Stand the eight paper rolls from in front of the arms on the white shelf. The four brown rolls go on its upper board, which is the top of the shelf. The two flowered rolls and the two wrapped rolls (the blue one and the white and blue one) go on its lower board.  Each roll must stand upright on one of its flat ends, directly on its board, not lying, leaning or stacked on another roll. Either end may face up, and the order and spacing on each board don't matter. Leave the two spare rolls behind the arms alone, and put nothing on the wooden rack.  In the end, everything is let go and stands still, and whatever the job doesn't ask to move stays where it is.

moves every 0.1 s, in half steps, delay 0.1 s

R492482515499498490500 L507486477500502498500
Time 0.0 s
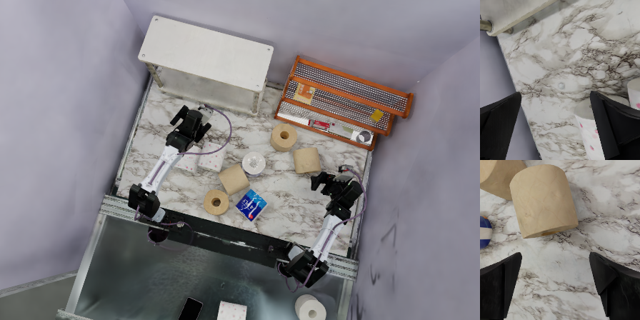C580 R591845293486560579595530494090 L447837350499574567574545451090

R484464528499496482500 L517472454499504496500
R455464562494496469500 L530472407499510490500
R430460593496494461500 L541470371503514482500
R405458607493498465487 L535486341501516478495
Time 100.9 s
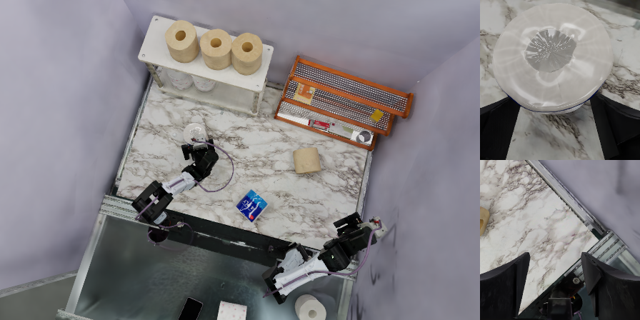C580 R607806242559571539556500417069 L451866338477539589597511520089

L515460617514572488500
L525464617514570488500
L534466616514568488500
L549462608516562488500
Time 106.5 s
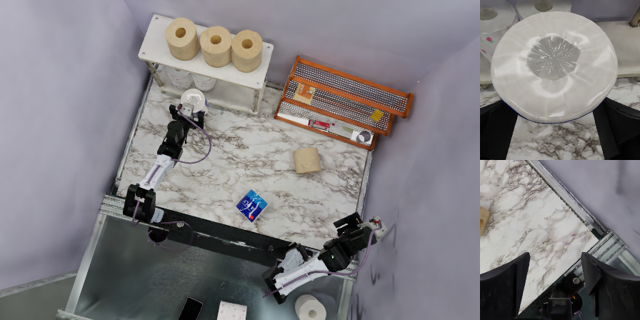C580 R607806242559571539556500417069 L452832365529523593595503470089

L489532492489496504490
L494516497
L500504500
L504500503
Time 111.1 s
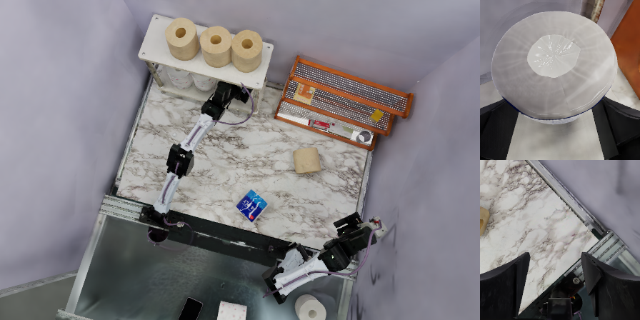C580 R607806242559571539556500417069 L507848401559532574577502437088

L503506496
L503506496
L501506494
L501506494
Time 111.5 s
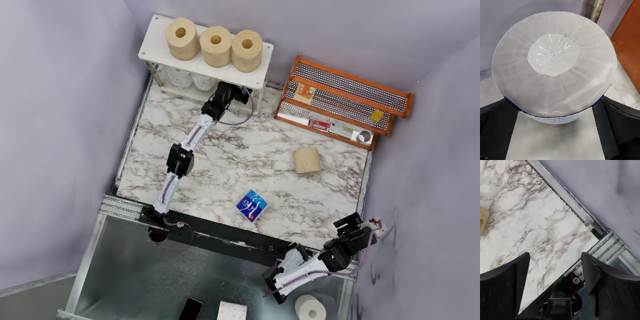C580 R607806242559571539556500417069 L507849401559532574577502437090

L501514494
L499520492
L497524492
L494528487497502506500
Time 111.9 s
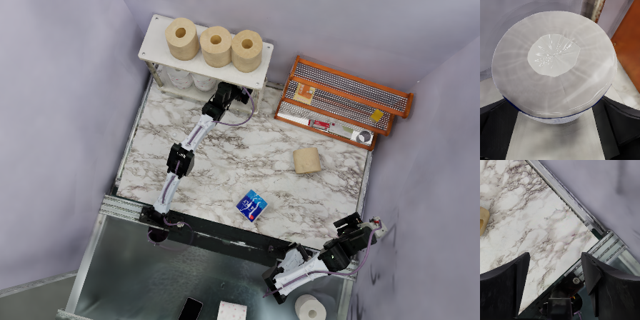C580 R607806242559571539556500417069 L507850401559530575578503437090

L487528480493502507500
L482528471491502509500
L475526462489500508500
L468520457489500508500
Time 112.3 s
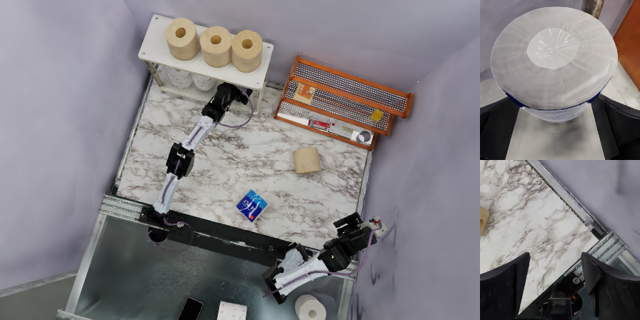C580 R607806242559571539556500417069 L507852400560528575578504437090

L463504452491500507500
L462476456
L474450472
L482450485
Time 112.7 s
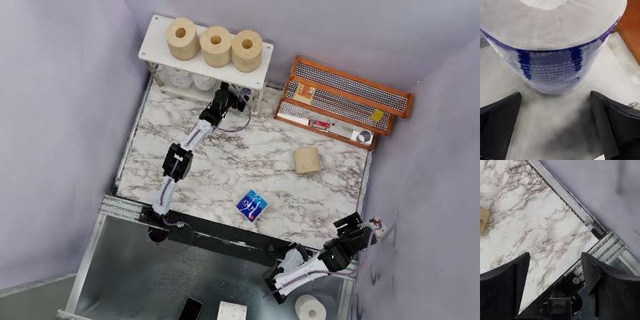C580 R607806242559571539556500417069 L502858394558535573578502437090

L491458495
L491472495
L491476493
L491476495
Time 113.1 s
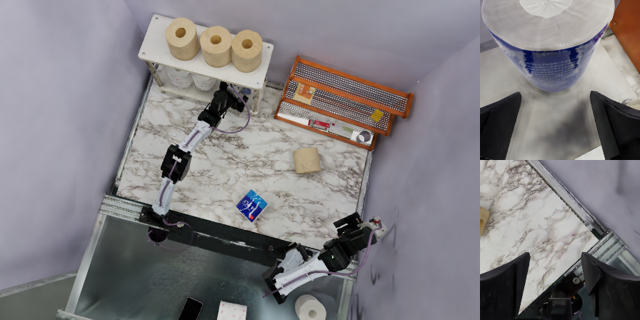C580 R607806242559571539556500417069 L502855393559533574578503437090

L493474495
L495480493
L495494495
L497510495495502503500
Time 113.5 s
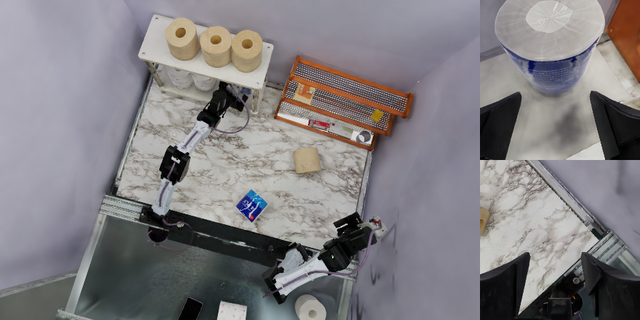C580 R607806242559571539556500417069 L502850392559531575578504437090

L497522495493502503500
L498522498493502503500
L498516502
L497512504
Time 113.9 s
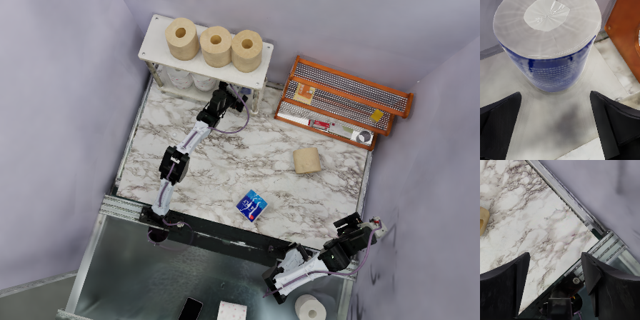C580 R607806242559571539556500417069 L502850392559533573577504436090

L499508504
L501506504
L503504505
L504504503
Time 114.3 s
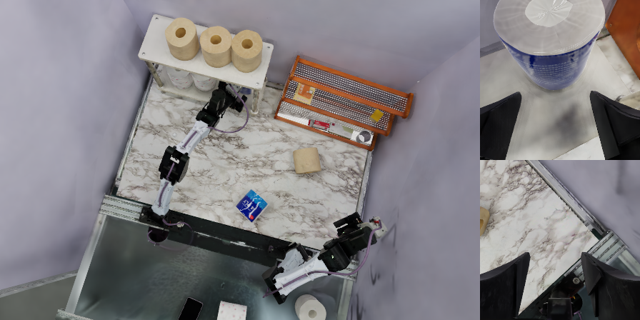C580 R607806242559571539556500417069 L501851392559534573577503436090

L504504503
L504504503
L504504503
L504504503
L504502503
L504498503
L504494503
L502494500
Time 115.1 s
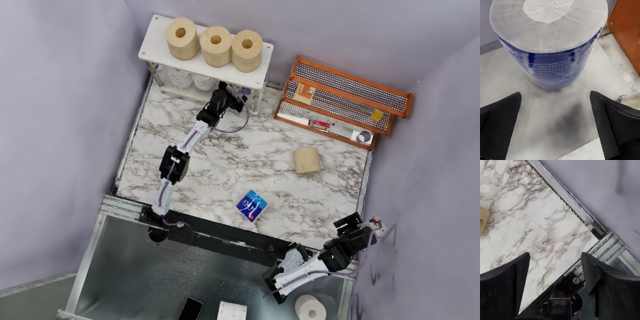C580 R607806242559571539556500417069 L501852392559534573577503436090

hold
hold
hold
L486490474
L469482447498498498500
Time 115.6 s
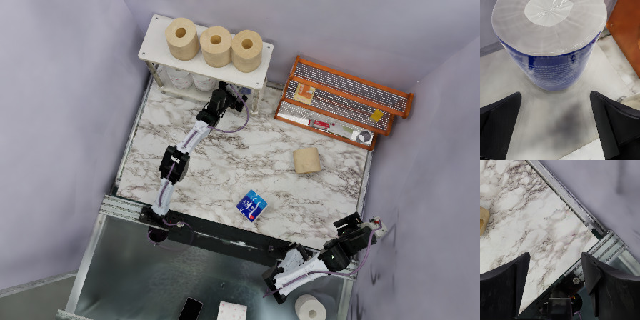C580 R607806242559571539556500417069 L501852392559534573577503436090

L463482394486498500500
L465458355478496499500
L492434335472496500500
L516446320463494503500
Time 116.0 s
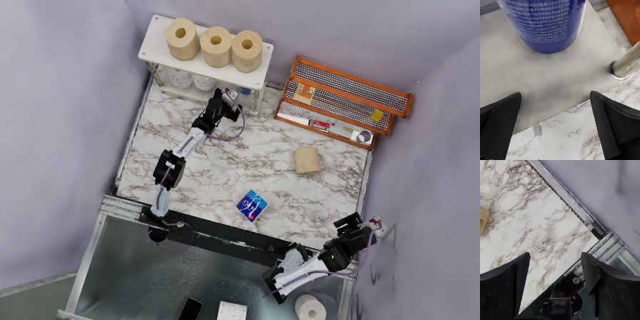C580 R607806242559571539556500417069 L495854378558542570577500436089

L535470315456494510481
L534502311447492518481
L521516313443488528467
L509514317444484534480
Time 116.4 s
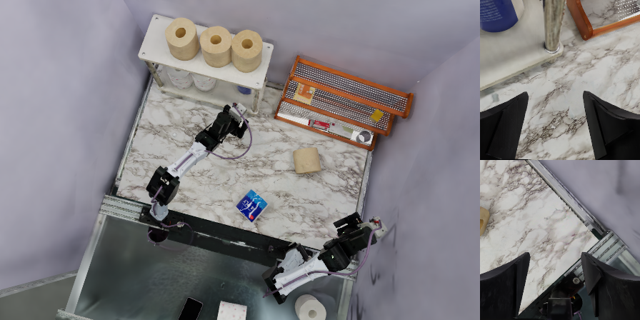C580 R607806242559571539556500417069 L505845353560552560574491434069

L498492322452482539467
L491464325460482541480
L477450323467484546467
L466450321468486552480
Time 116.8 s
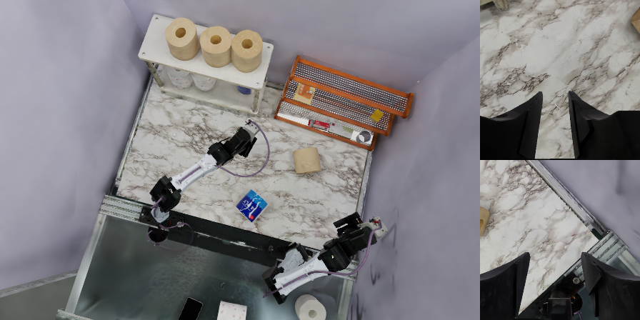C580 R607806242559571539556500417069 L513845327550573546576489436031

L460460320470488556471
L460474320471492560484
L469514326469496562491
L475548327464498564500
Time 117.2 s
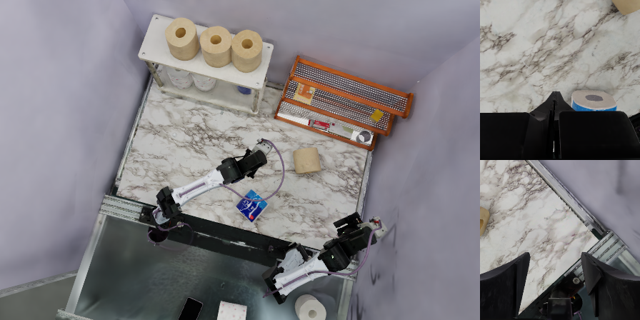C580 R607806242559571539556500417069 L519834300540584536575493435000

L477568339465498560500
L482564350466498552500
L481554370472498542500
L483544384475498535500
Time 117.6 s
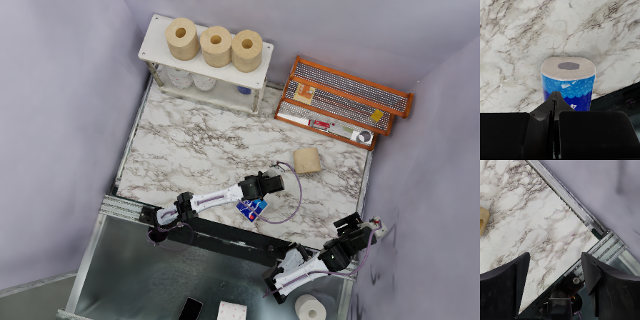C580 R607806242559571539556500417069 L525842277522595522573499431000

L479536412482498530500
L482532433486498524500
L476520460491496521500
L471510480495496518500
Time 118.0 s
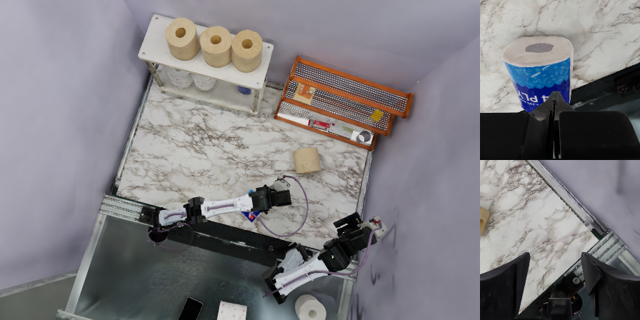C580 R607806242559571539556500417069 L528848264515598513571499429000

L469504489498494516500
L469500493498496514500
L471500494498496514500
L470502496498496514500
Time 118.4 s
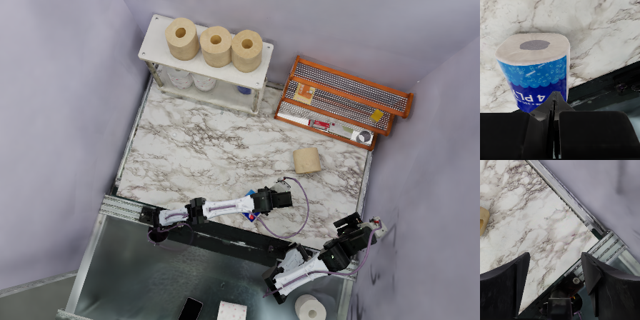C580 R607806242559571539556500417069 L527849263514598512571499430000

L472502496500496512500
L478504497501498510500
L486504498501498506500
L490504499
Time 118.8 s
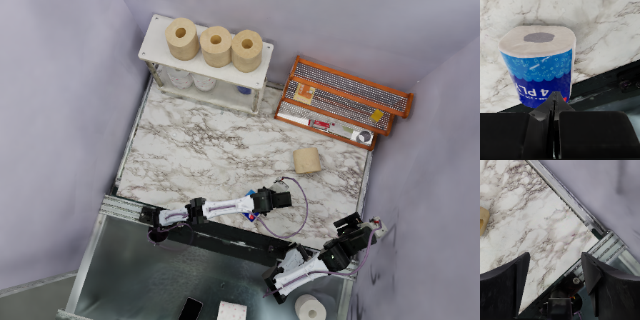C580 R607806242559571539556500417069 L525849262509599511572501431000

L494504499
L496504499
hold
L502496500
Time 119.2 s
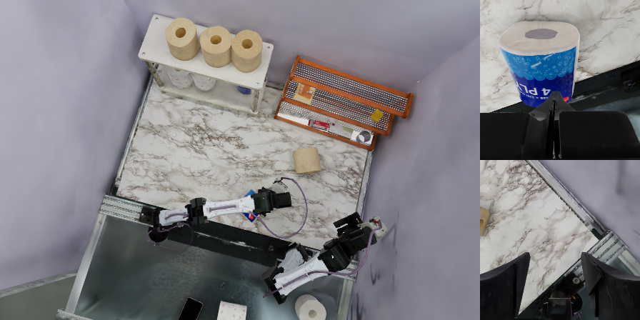C580 R607806242559571539556500417069 L524850262507599511573502431000

L502494500
L504494501
L506490503
L506490503
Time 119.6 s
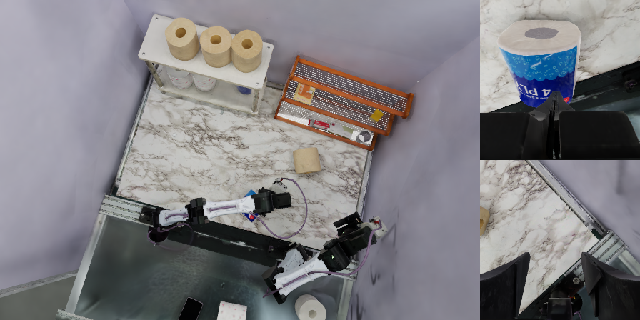C580 R607806242559571539556500417069 L523850261506599511572503431000

L506490503
L504490503
L504490503
L504492503
L506514499500504498500
L509536495500506498500
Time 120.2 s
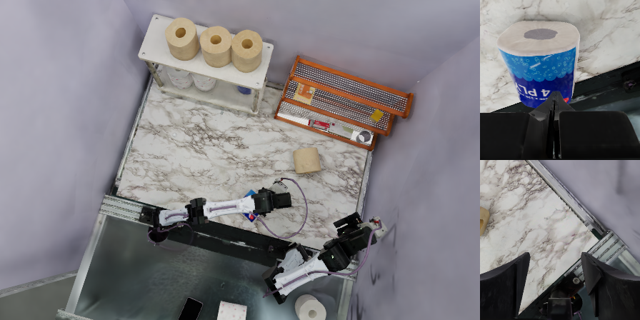C580 R607806242559571539556500417069 L524850261507599511572502431000

L507550495500506498500
L503558496
L497536506
L487524518
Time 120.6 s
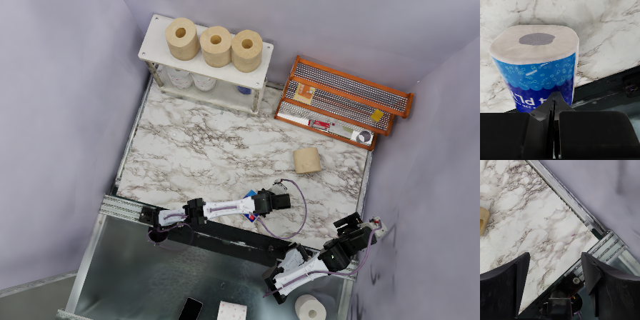C580 R607806242559571539556500417069 L524854261509599511572501431000

L466520536
L449516547499504506500
L427516568499504508500
L415518581499502510500
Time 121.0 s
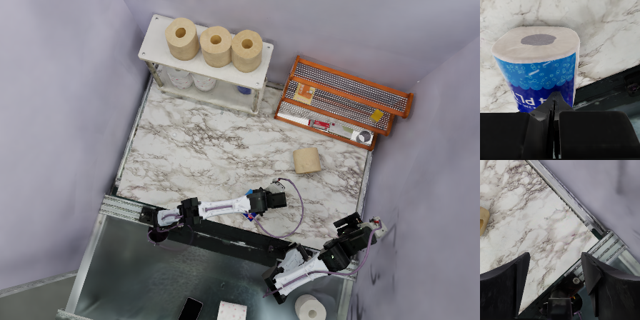C580 R607806242559571539556500417069 L521854263513599511571499430000

L415528581499504510500
L420536575499506510500
L432544563499508508500
L442548554497508508500
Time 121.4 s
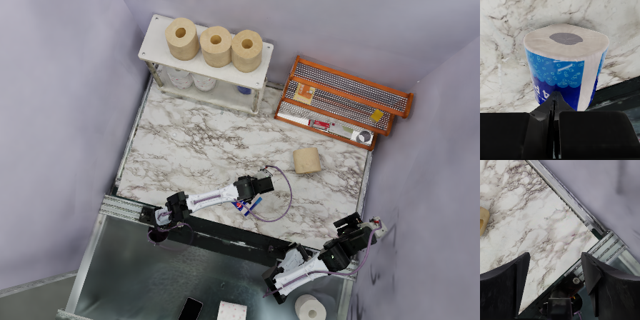C580 R607806242559571539556500417069 L508853275511599512573501431000

L460544537497508506500
L474540525495508503500
L488514512495508503500
L495490505495506503500
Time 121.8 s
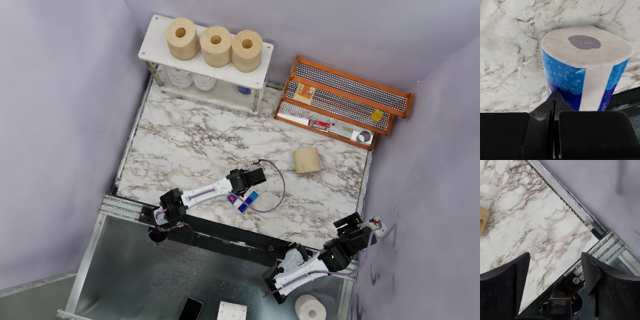C580 R607806242559571539556500417069 L502855282509599513572502431000

L503466496497504504540
L507446493495504503540
L538456473495502505540
L566478453493502509540
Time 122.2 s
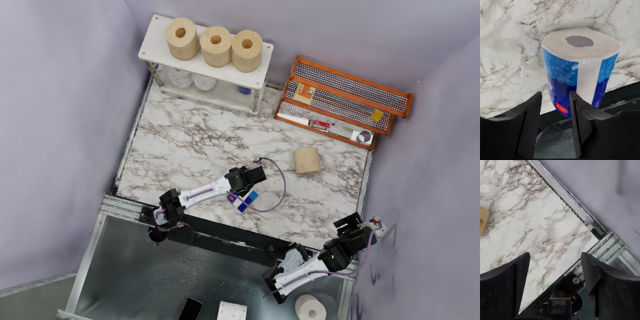C580 R607806242559571539556500417069 L504848283513598514571500430039

L555510454492502515540
L524536461491500519536
L486540482491496521513
L480528499491494517507
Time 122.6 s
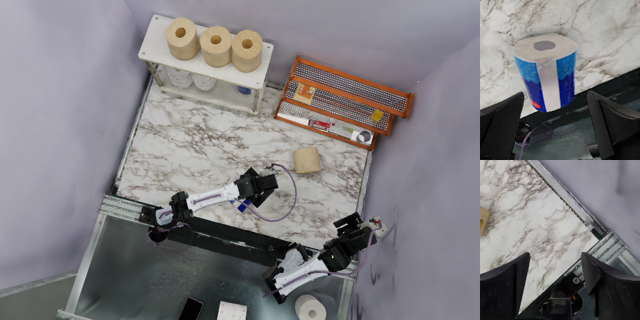C580 R607806242559571539556500417069 L514844276515598513568499427085

L486526502494496513500
L489526504494496511500
L493524503495498509500
L498518502495498507500
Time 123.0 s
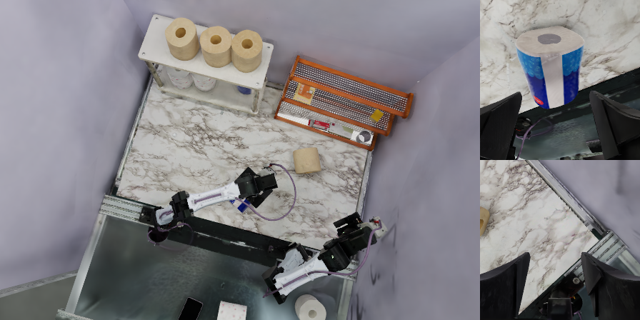C580 R607806242559571539556500417069 L512845276511599512570501428088

L500510498
hold
L502494498
L502494498
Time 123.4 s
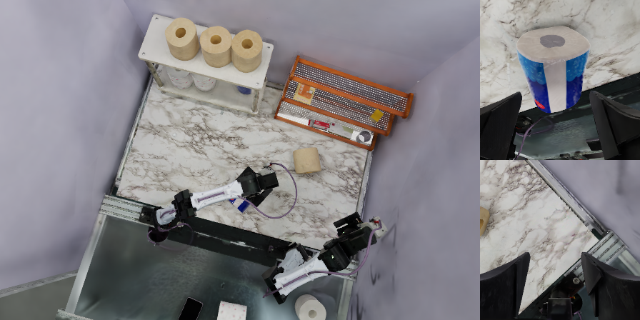C580 R607806242559571539556500417069 L512848277507599511570503429088

L502496498
L502496498
L500496498
L500496498
L500496500
L500496500
L500496500
L498514502
L495530503
L493546507
L491556509
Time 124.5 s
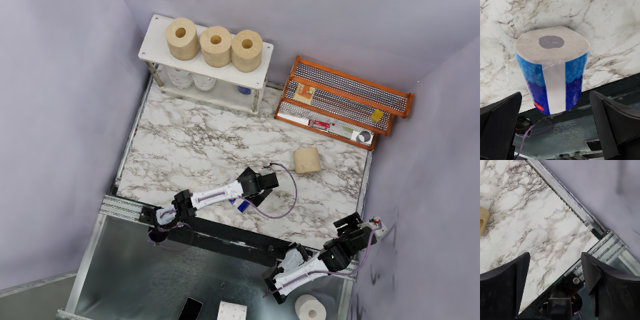C580 R607806242559571539556500417069 L512850276506599510570503429088

L499552510503500494500
L504546511503502490500
L509542509504502488500
L509542509503502490500
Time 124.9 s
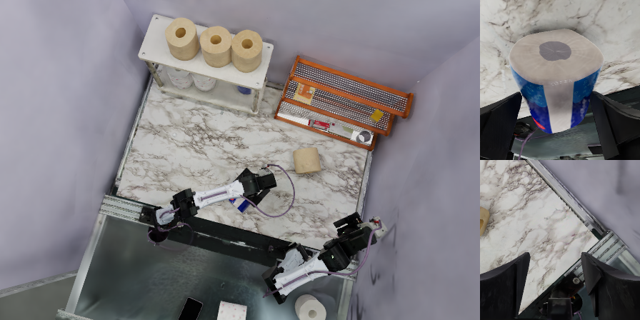C580 R607806242559571539556500417069 L510859277505599509571503429089

L509546509503502492500
L509548509
L509546509
L509542507
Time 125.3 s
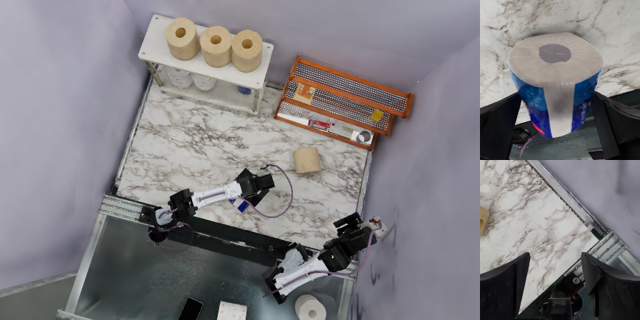C580 R607806242559571539556500417069 L510860277508599510571502430089

L507540507
L507538507
L507538507
L505538505
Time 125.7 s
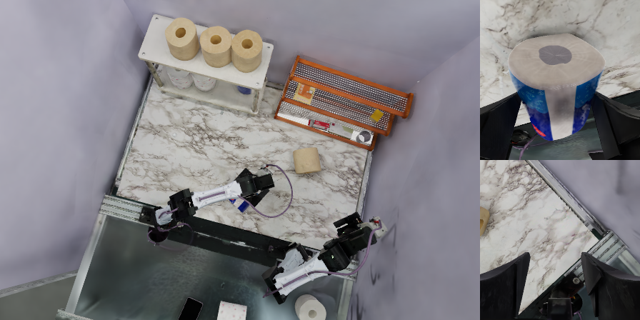C580 R607806242559571539556500417069 L510861277508599510571501429090

L505534505
L503534505
L503534505
L503532505
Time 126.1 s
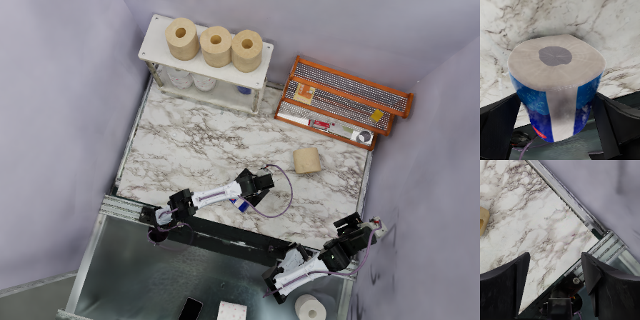C580 R607806242559571539556500417069 L510861277509599511571501429090

L503532505
L503532505
L503532505
L503532505
L503532505
L503532505
L503532505
L503532505502502502479
L503532505502502502479
L503532505502502502481
L503532505502502502481
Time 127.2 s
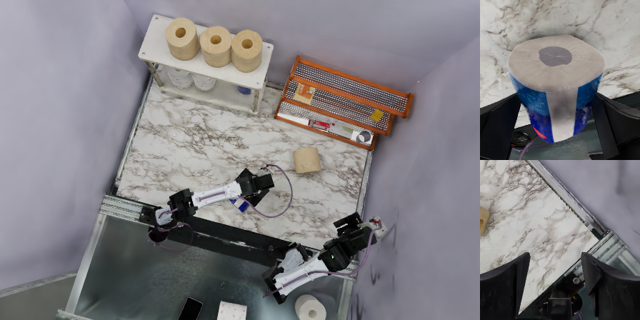C580 R607806242559571539556500417069 L510861277509599511571501429089

L503532505502502502481
L503522505
L503512505
L504494503
L504478503
L504464503
L502450502
L496420499
L492392499
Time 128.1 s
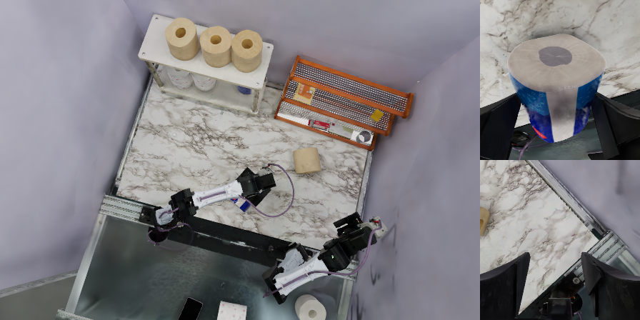C580 R607806242559571539556500417069 L512858278510599511571500429089

L488396498
L481414495499502506490
L471452492498502512490
L469478491496502514490
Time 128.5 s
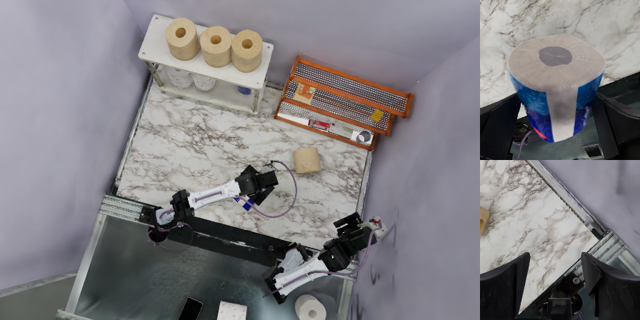C580 R607806242559571539556500417069 L514845278514598512571498429089

L473488494498502512490
L482488495499502508490
L486484498
L488484498
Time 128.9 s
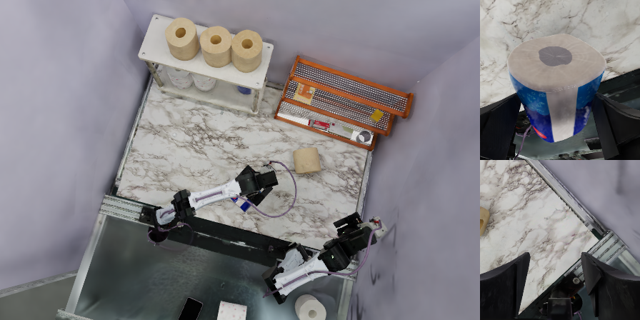C580 R607806242559571539556500417069 L512845278510599511571501429089

L492484499
L494490499
L496494499
hold
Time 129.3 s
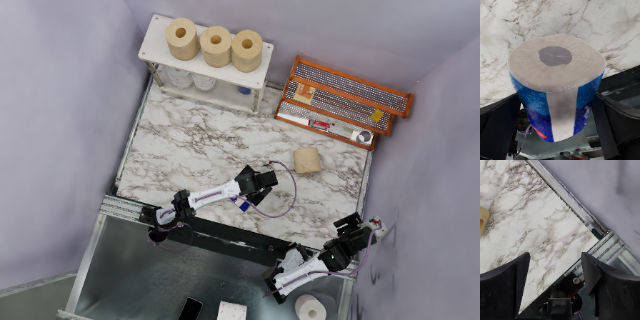C580 R607806242559571539556500417069 L511843277509599511570501429089

hold
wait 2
L513482532512498486490
L527464565524498473490
L535448631550492451490
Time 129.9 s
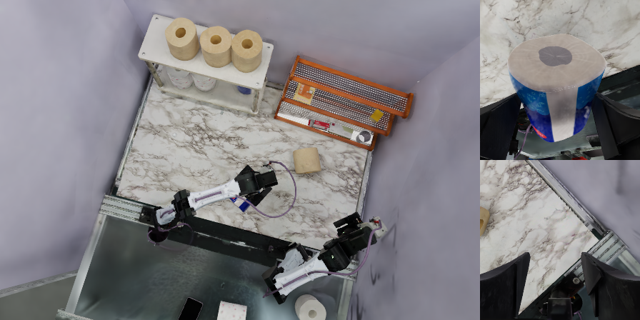C580 R607806242559571539556500417069 L511843278509599511570501429088

L543434688575486426490
L506424709589480418490
L485412712597474415490
L475394700602472414490
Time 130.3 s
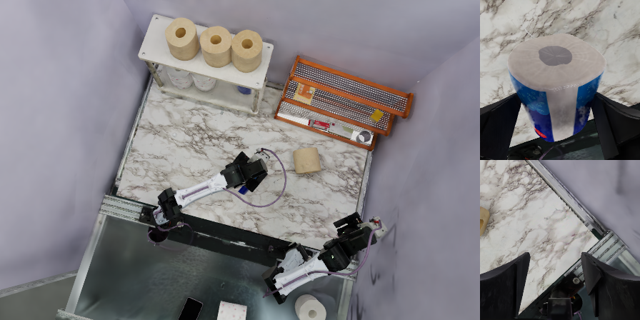C580 R607806242559571539556500417069 L508841298527589535575503434088

L474382690605472416490
L474370688609472417490
L468358689615470416490
L443358684621464419490
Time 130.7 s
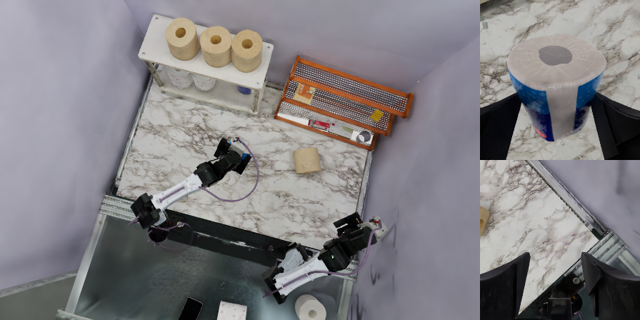C580 R607806242559571539556500417069 L498837319542561567583505444088

L415356680629460422490
L383376663628456430490
L353390650627452436490
L355428647606454451490
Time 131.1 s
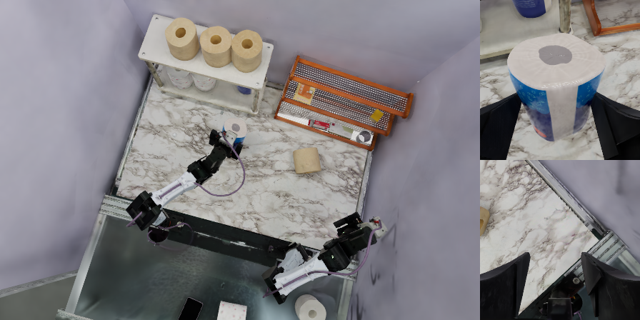C580 R607806242559571539556500417069 L492834335543531585588506454088

L359474645586456464490
L388486643569464472490
L421480638554472478490
L466454622544484478490
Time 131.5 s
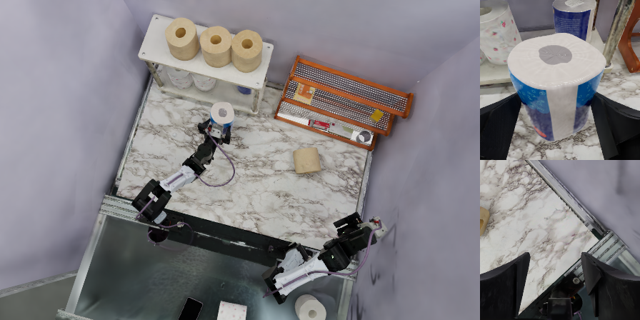C580 R607806242559571539556500417069 L478839354529507595595508470088

L516416597540498478490
L549392592542508474490
L549416592536508475490
L542462587527510482484
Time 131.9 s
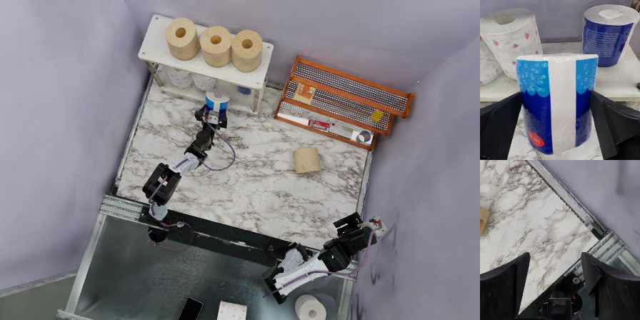C580 R607806242559571539556500417069 L476840370522498598597509479086

L534490584518508486485
L532498569511510492487
L528502559507508495490
L517522535503508496492
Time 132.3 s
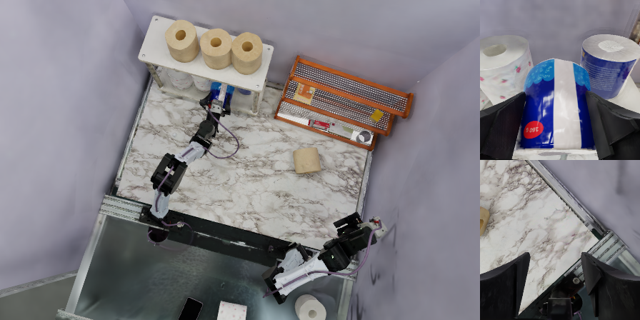C580 R607806242559571539556500417069 L481837383523488597597506478076

L507544519501504496495
L503554507
L501558504
L502558502496504499516
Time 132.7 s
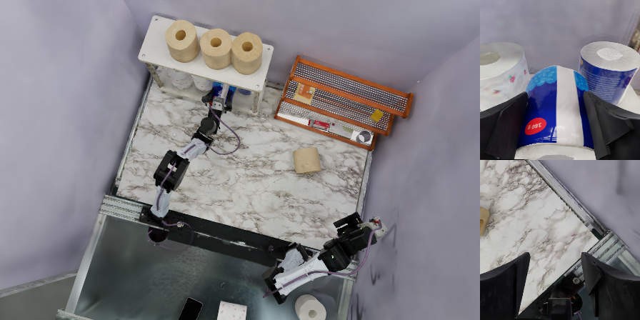C580 R607806242559571539556500417069 L482836386523484596597504477073

L502558500492504503517
L502560500489504504514
L502552498492504503500
L500546498492504503500
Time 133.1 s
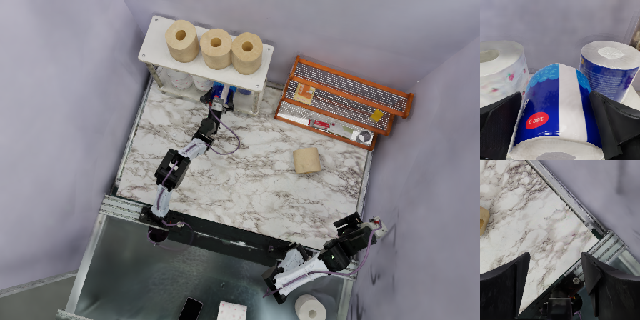C580 R607806242559571539556500417069 L482838387523483596597504477089

L500546498492504503500
L500544498492504503500
L501560496492502503500
L499576496492502503500
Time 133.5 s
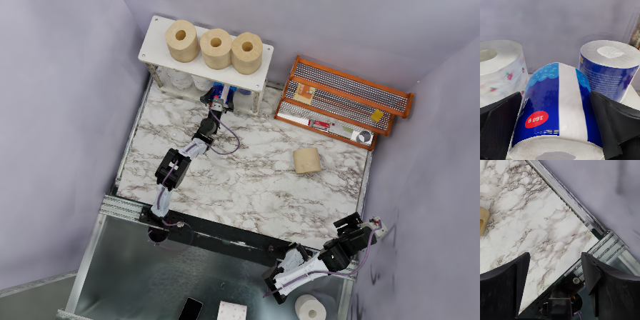C580 R607806242559571539556500417069 L482839387524482595597504476089

L499586492489502504500
L498596488487502506500
L497596481483502508500
L496598475478500511500
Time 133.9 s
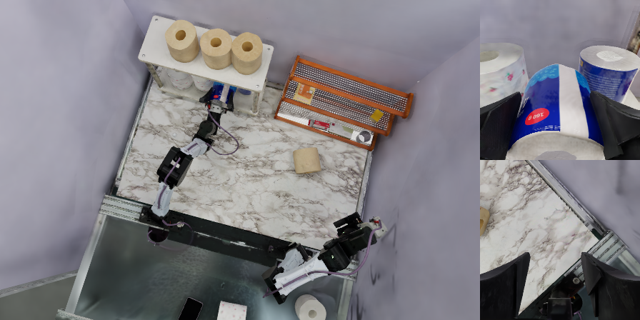C580 R607806242559571539556500417069 L482839387524475594597502476090

L493594465476500513500
L492592456474500514500
L487578450471498516500
L486564445469498516500
